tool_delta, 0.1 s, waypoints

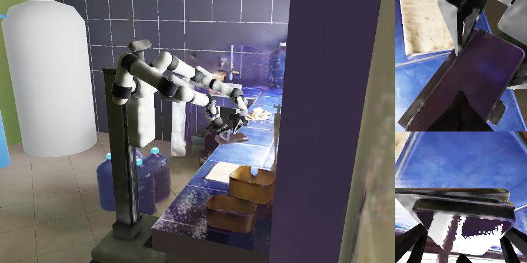R 146 703 1834, 43 89 16, -34 -1 94, 74. L 200 681 1854, -38 76 -53, -82 0 57, 0. Camera 819, 0 34 94, 100 0 0

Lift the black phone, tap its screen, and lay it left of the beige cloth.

R500500499499500499460 L499501499501498500500
